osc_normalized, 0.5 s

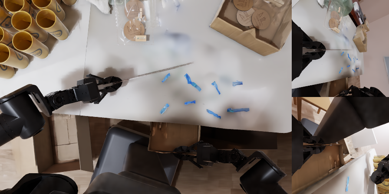R 132 -95 -35, -33 73 -60, 94 22 -25, 3. L 318 217 50, 52 -62 -59, -82 -54 -16, 3. Camera 265 124 851, 5 -3 -100, 33 -94 4

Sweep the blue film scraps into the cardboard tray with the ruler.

[0.000, 0.000, 0.000, 0.000, 0.000, 0.000, 1.00, 0.262, -0.237, -0.059, -0.134, 0.209, -0.168, 1.00]
